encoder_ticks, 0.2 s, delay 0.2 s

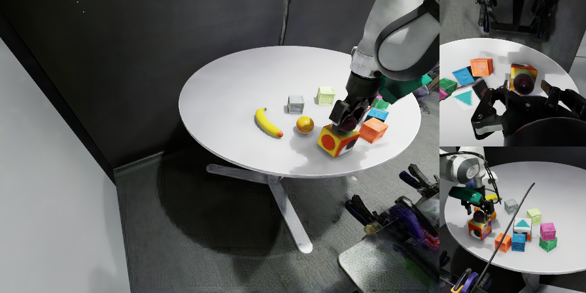R joints -4 9 6 -148 -1 158 -1, 444 25 100, 0 1 -100, -8 100 1, 88. Camera 147 537 533, 66 -24 -71, -42 -90 -8
2008,2154,2119,363,2032,3847,2039,88

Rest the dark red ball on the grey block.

2009,2154,2115,364,2024,3846,2044,88
